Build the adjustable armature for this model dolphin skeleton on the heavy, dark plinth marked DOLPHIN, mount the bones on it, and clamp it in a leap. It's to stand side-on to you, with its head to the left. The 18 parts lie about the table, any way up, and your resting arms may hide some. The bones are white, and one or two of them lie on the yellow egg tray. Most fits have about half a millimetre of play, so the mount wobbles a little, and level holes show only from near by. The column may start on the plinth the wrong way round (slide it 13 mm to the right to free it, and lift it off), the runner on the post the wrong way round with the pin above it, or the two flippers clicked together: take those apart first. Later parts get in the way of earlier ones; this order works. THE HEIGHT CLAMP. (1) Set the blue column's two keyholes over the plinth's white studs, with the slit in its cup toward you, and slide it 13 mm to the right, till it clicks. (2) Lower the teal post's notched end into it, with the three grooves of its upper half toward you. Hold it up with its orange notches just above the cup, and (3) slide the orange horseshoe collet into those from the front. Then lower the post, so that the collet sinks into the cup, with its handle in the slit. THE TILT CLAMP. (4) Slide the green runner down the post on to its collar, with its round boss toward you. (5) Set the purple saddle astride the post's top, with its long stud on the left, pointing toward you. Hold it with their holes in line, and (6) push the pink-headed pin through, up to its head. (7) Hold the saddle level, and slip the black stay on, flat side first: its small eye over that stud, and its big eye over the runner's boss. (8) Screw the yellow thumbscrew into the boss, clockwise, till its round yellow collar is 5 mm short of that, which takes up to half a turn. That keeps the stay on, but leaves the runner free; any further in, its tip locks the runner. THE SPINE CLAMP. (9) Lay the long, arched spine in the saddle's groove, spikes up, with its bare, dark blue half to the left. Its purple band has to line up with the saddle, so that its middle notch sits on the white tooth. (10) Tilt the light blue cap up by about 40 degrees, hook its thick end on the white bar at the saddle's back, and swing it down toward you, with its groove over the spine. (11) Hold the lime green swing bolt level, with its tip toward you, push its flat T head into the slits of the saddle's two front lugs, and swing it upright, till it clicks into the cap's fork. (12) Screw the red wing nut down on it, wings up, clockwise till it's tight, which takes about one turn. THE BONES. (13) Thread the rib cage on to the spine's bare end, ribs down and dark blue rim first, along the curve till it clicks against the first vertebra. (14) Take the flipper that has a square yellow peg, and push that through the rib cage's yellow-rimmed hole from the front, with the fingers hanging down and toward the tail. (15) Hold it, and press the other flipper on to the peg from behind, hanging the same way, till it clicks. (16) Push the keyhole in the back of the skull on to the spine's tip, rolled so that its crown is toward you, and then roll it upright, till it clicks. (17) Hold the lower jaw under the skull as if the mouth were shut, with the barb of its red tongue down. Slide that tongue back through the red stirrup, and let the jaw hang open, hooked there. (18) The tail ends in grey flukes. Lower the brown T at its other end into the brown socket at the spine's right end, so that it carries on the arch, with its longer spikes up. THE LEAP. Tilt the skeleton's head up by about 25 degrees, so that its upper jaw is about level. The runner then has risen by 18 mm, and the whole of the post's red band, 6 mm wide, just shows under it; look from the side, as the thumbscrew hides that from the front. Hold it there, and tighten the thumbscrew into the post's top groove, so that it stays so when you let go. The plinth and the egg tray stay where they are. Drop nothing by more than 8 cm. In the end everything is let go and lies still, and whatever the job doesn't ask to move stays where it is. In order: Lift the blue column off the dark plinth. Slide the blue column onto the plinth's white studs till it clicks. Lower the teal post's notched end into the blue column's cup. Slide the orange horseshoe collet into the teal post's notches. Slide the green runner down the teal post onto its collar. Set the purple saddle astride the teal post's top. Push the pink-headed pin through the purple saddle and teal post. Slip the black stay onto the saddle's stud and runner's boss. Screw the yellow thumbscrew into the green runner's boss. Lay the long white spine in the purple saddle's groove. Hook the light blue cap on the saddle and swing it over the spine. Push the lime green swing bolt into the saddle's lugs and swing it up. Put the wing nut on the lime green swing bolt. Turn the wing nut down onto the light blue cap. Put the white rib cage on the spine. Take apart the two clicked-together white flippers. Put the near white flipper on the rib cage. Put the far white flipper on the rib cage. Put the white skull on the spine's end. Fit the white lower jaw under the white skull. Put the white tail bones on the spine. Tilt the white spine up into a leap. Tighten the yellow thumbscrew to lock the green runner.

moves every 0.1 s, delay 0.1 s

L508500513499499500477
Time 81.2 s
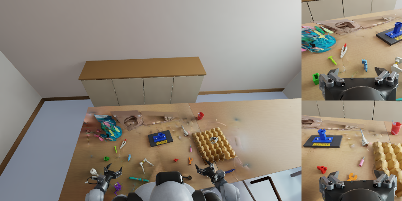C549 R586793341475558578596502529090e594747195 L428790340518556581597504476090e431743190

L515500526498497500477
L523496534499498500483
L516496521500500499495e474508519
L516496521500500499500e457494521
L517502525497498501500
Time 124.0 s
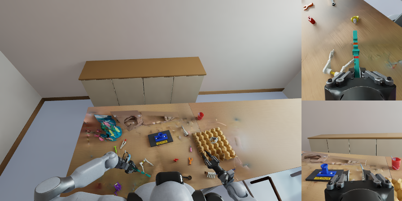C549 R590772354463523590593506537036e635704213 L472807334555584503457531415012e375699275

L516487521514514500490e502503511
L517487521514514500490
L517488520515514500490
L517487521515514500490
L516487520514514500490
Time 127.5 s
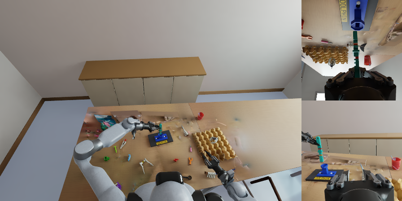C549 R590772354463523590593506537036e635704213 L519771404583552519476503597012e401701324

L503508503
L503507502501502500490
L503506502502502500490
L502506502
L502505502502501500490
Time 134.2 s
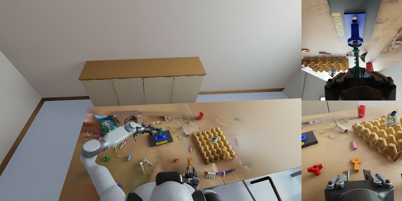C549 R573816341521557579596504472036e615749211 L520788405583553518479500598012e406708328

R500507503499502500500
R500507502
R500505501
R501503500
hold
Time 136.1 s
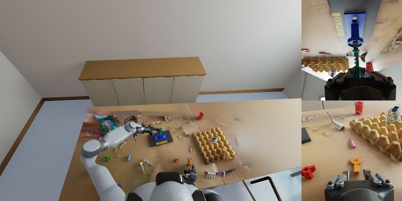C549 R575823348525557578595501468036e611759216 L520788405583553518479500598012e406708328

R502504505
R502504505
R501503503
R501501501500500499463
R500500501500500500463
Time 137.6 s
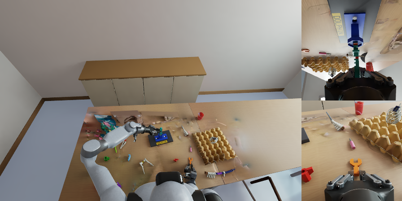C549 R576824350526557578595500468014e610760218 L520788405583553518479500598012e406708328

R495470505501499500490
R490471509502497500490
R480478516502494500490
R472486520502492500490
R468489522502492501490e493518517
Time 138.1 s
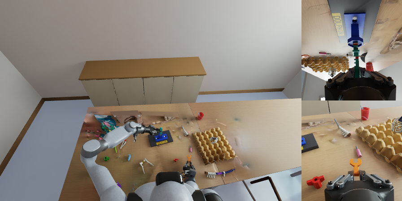C549 R570814353521557579597500474014e611762220 L520788405583553518479500598012e406708328

R480493514501495500490e494512510
R481493514502495500490
R474493517502493500490
R468492521502491500490
R480493514501494500490
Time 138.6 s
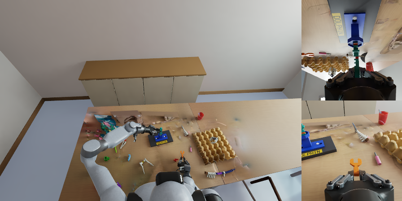C549 R557812361511556582599501486014e609768228 L520788405583553518479500598012e406708328

R481493514501495500490
R473492517502493500490e502510527
R468490522502491501490e504511533
R482494514501495500490
R482493514502495500490
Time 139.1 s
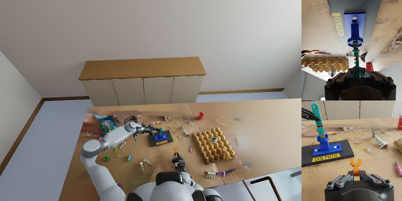C549 R544809368501555584600502498014e609773239 L520788405583553518479500598012e406708328

R474493517502493500490e502507529
R469490522502491500490e503508538
R481493514501494499490
R481494514502495500490
R474494516501493500490e502503532
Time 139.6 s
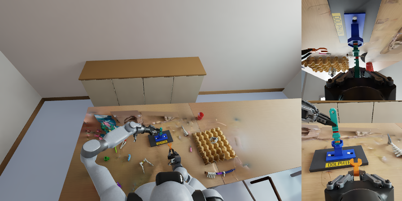C549 R533807375491554584600502510014e609777251 L520788405583553518479500598012e406708328

R472492519502492500490e504502538
R482492515502494499490
R487496514501497500490
R490496515501498500490
R491496515e506496528
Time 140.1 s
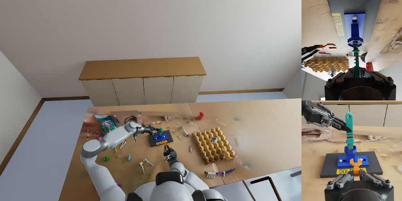C549 R523806382483553583598502519014e609778263 L520788405583553518479500598012e406708328

R493496512501498500490e510493529
R495495512
R495497508
R496497507e506494518
R497497506e510491521
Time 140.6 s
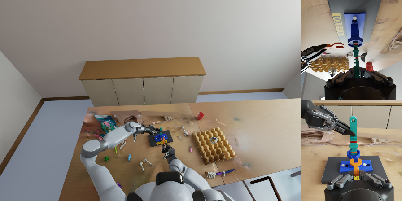C549 R519805387481553583598502521014e610777272 L520788405583553518479500598012e406708328

R498496507501499499490
R497497506
R498497506
R498497504e505494512
R499497502e507494510
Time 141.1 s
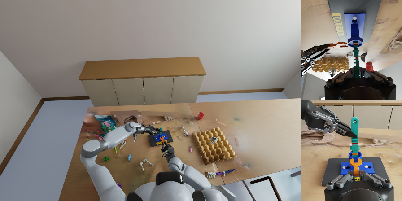C549 R518805389480553583598502522014e612775278 L520788405583553518479500598012e406708328

R501497502
R501498501
R501497502
R501498501
R501498501
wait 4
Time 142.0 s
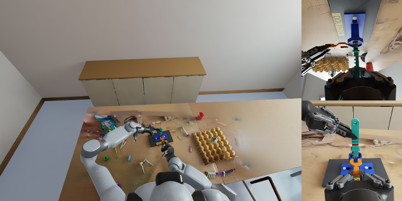C549 R518804390481552583598501522014e613773280 L520788405583553518479500598012e406708328

hold
R499500502
R499500505501499500490
R498501506e505494511
R499502506e506493513
R499502505
R500502502
hold
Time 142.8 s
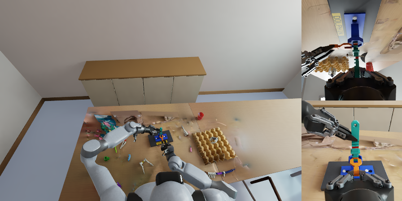C549 R518804392480551584597501523014e614772284 L520788405583553518479500598012e406708328

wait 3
R498501502
R498501504
R497500505
R498500505e503495511
R498500506e504493513
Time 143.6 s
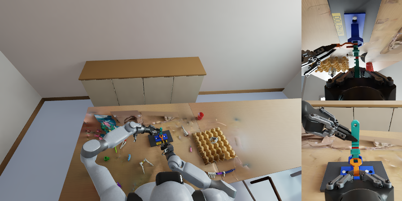C549 R517804394480551583597501523014e614772285 L520788405583553518479500598012e406708328

R499500507
R498500506
R498500505
R499500503e503495509
R499500504e503494510
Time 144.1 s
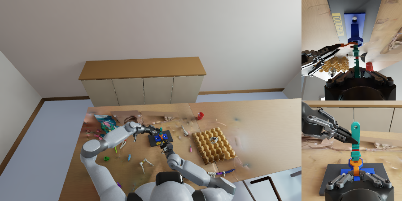C549 R516804396480551583597501523014e614770289 L520788405583553518479500598012e406708328

R498500505
R498500506
R498500504
hold
Re503496504
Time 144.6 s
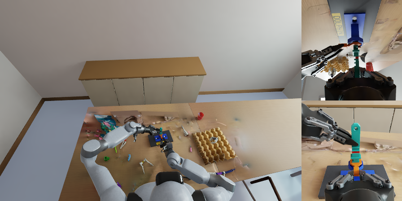C549 R516804398480551584597501523014e614769293 L520788405583553518479500598012e406708328

Re503496504
hold
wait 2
R500502500 L500502499
R500504500 L500504499
R500506500 L500505499
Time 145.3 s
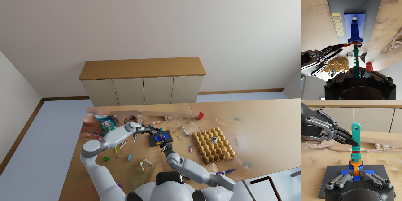C549 R516805398480551584597501523014e614768293 L520788405583553518479500598012e406708328

R500507500 L501506499
R500505500 L501505499
R501503500e503497503 L501503499
Re503496503
hold
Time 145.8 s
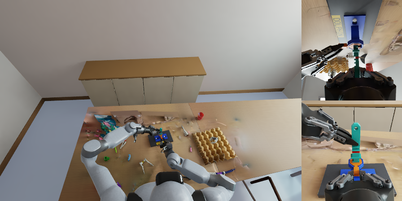C549 R516806398480551584597501523014e615768293 L520790405583553518479500598012e406709328

hold
hold
R501501500500500500514 L501501500500500500514
R501501500500500500510 L501501499500500500510
R501501500500500500508 L500501499500500501508
L498500501
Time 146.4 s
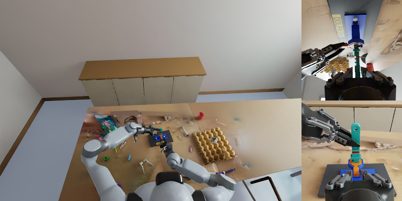C549 R516806398480551584597501523022e615768294 L521790405583553518479500598021e406709328

L497500501
L498500501
L498500501
hold
hold
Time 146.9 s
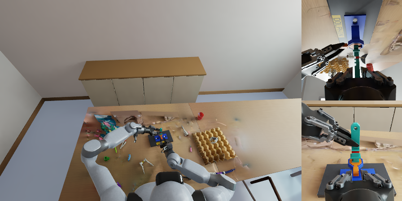C549 R516806398480551584597501523023e616767293 L520790405583553518479500598021e405708327

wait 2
R502494490 L490494498
R505488480 L481488495
R508485474 L476486494499499499533
R511484474 L478488492499498499533
R520484478501497502500 L481494492498494499523
R526486482501495503500 L484499493496491499507
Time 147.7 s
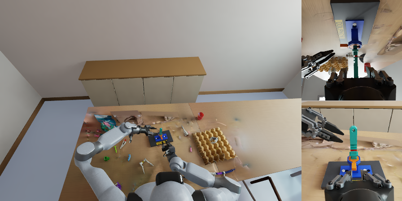C549 R520801388478551583597502524023e622764288 L510785403582553520476501597050e399706322

R533487485501496502500 L487501490495491499500
R519490490501497502500 L493500493497495499500
R520491490501497502500 L493501493497494499500
R525489486501496503500 L489502494496490499500
R533487485501496502500 L486503491496489499500
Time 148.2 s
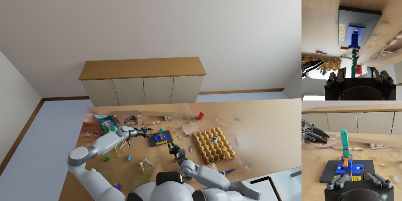C549 R532795382470548582595506531023e638747279 L504785401579554529461507592053e392705315

R521491490501497502500 L493502492497494499500
R521491490501497502500e516466482 L493502492496494499500
R526490486501496502500e518452481 L489503494496490499500e490506483
R533488485501496502500 L487503492496489498500e488507480
R521493489500497501500 L494502492497493498500
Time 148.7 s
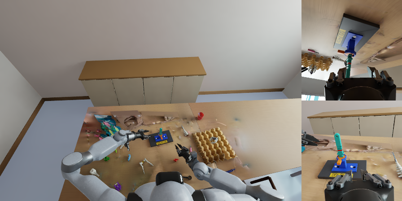C549 R547789374461544581592511538023e649721269 L496787399573555540444514582053e387706306

R521493490501497501500 L493501493497493499500
R525489486501496503500 L489501493496491499500
R533491485500496502500 L487503491495490498500
R523496489 L493502493496493499500
R523497489500497500500 L493502493497493499500
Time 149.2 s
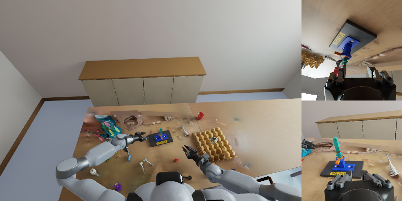C549 R558784369455541579589514544023e652696267 L491788397568557547434520572053e383706300

R526492486501495502500 L489501494496491498500
R535492485501496502500 L486503492495489498500
R525497489 L492502494497493499500
R524497489500498500500 L494502493497494499500
R526492486500496502500 L489502494496491499500
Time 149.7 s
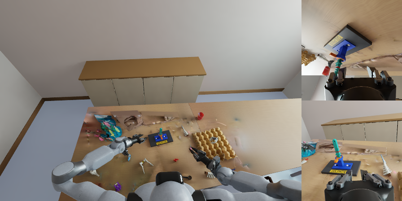C549 R570779362448538577585516550023e649677266 L486789395561559553424525560053e380706294

R535492486500496502500 L487503492495489499500
R524495491501497501500 L493502493497493499500
R525495491501497501500 L493501493497493499500
R527491487501496502500e497493484 L488502494496490499500
R536491487501497501500e497494479 L487502493496489498500
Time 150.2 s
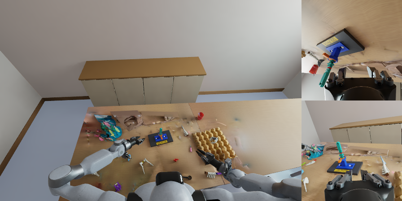C549 R582774355440534573580520557023e645667265 L479790392552562558415529544053e379706290

R525493492 L493501495498494499500e497505491
R512498498 L488502493496491499500e497505489
Re503507489 L481503491494485498500
Re503510486 L478504489493482498500
L479504488493483498500
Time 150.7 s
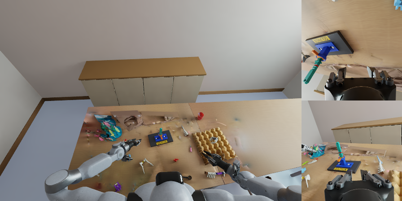C549 R590772352439533572579520558023e645666259 L470792390540567563408534522053e377707284

L480503489493483498500
L478504489493483498500
Re503509488 L479503489494483498500
Re503511486 L477504489493482498500
L479504489493483498500
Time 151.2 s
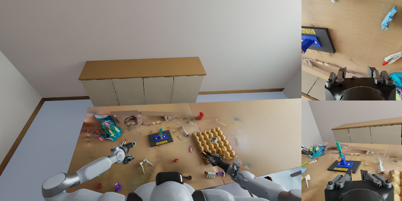C549 R590772352439533572579520558023e645668255 L457794385521574564408537486053e376706281

L478503490494483498500
L478503490494483498500
Re502509489 L478504490493483498500
Re502510488 L477503491493482498500
L477502492494482499500e501506500
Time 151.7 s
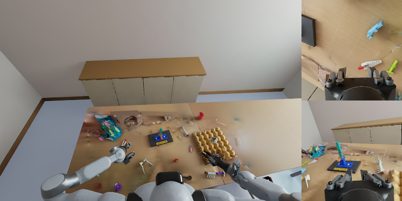C549 R590772352439533572579520558023e645670253 L444797380504582557419536453053e376706280

L477503493494483499500e501507501
L478505491493482498500
L476505491493482498500
Re502508491 L477504492493482498500
Re502509490 L475503493494482499500
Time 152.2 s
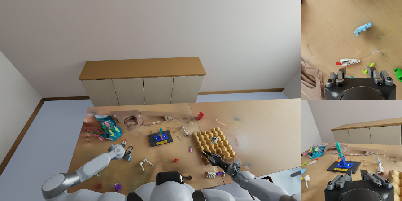C549 R590772352439533572579520558023e646671251 L431800375489589544440529426053e376708281

L476503493494482499500
L476504492493482498500
L476503493494482498500
L474503493494482499500
Re501507493 L475504492493482499500
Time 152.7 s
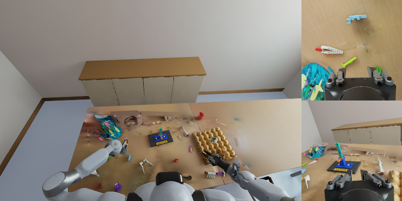C549 R590772352439533572579520558023e646673249 L418803370480594527468520407053e377708283

Re501508492 L476504493493482498500
L476504493494482498500
L475504492494482499500
L477503493494483499500
L485502497496488499500
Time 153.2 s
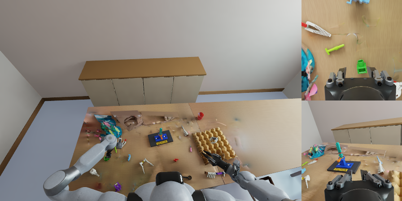C549 R590772352439533572579520558023e646674247 L405805364476597508499508400053e377708284

L490506499498494500500
Re501506494 L494509499499497500500
Re501507494 L495511497499497500500
L496509498499497499500
L497508498
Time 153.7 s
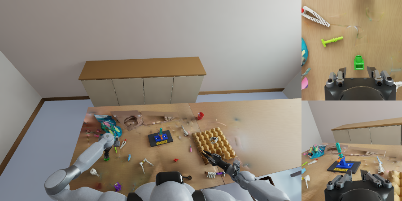C549 R590772352439533572579520558023e646675245 L400808363476597502509505400053e377709285

L497507499499498500500
L497506499
L497506499
L497506498499499500500
Re501506495 L498505498e501495504
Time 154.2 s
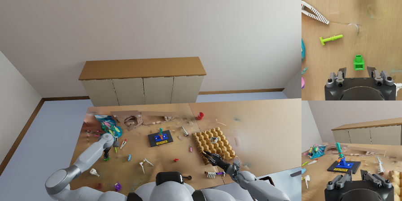C549 R590772352439533572579520558023e646676245 L399811363477597501511504401053e378710286

Re501506495 L500503499e501494504
hold
hold
hold
hold
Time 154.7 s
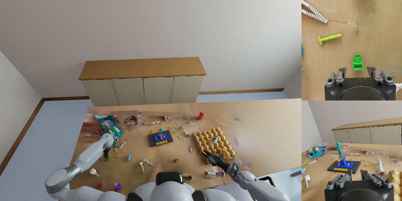C549 R590772352439533572579520558023e646677244 L398812362477597500511503401053e378708286

hold
hold
L500509498499499501500
L499516497
L499514495
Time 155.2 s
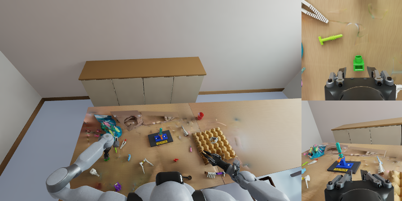C549 R590772352439533572579520558023e646677244 L398815363476597500512503401053e378709287

L497511496
L498511498
L498512497499500501500
L499508497
L499506498
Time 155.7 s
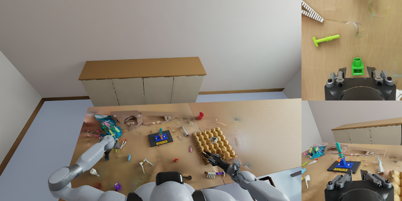C549 R590772352439533572579520558023e646677244 L397819362475597499512502401053e378710288

L498506498
L498507498
L498507498
L498507498
L499506498
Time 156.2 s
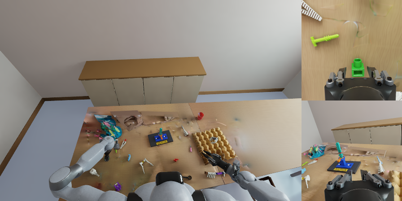C549 R590772352439533572579520558023e646677244 L396822362475597499513502401053e379711289

L500504498499500500460
L500502499500500500460
L500501499500500500460
L500501498500500500470e500496501
L500501498499500500470
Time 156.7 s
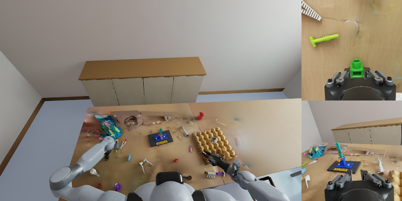C549 R590772352439533572579520558023e646677244 L396823362475597499513503401030e379711289

L500501498499501500470
hold
hold
hold
hold
